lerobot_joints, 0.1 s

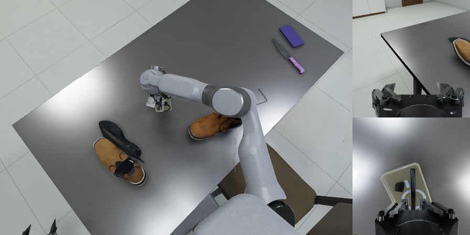R joints -132 -71 72 60 16 11 -61, 668 -223 19, 20 -20 -96, 71 70 0, 20. L joints 135 -28 -105 -113 -66 34 31, 416 455 132, 75 -30 -59, -36 -93 0, 88. Camera 146 36 1104, 33 -22 -92, -56 -83 0
{"right_j1.pos": -131.6, "right_j2.pos": -71.4, "right_j3.pos": 71.9, "right_j4.pos": 60.3, "right_j5.pos": 16.2, "right_j6.pos": 10.5, "right_j7.pos": -61.2, "right_grip.pos": 22, "left_j1.pos": 134.9, "left_j2.pos": -28.1, "left_j3.pos": -105.1, "left_j4.pos": -113.2, "left_j5.pos": -66.0, "left_j6.pos": 33.6, "left_j7.pos": 31.5, "left_grip.pos": 100}

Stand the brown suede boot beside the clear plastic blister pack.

{"right_j1.pos": -131.3, "right_j2.pos": -71.3, "right_j3.pos": 72.0, "right_j4.pos": 60.4, "right_j5.pos": 16.2, "right_j6.pos": 10.7, "right_j7.pos": -61.6, "right_grip.pos": 22, "left_j1.pos": 134.9, "left_j2.pos": -28.1, "left_j3.pos": -105.1, "left_j4.pos": -113.2, "left_j5.pos": -66.0, "left_j6.pos": 33.6, "left_j7.pos": 31.5, "left_grip.pos": 100}
